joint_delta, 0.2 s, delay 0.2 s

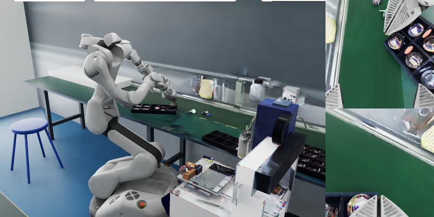R joints -40 16 -75 -92 -9 -59 29, 274 460 79, 11 75 -65, 96 9 26, 2. L joints 171 -15 -68 -167 -13 20 -32, 115 504 163, 54 28 -79, -31 -81 -50, 119. Camera 921 -1608 806, -32 88 -34, 94 34 0

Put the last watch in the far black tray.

R502488488504529512472498
